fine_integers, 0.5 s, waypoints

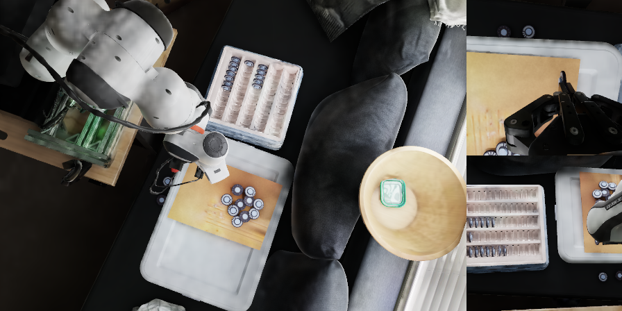R 359 -110 -111, -19 -1 -98, -4 100 0, 5. Camera 553 -318 1200, -7 20 -98, 94 34 0
35862,-10954,-11061,527,-29525,25,536

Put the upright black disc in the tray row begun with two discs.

34138,688,-9472,710,-30427,46,0
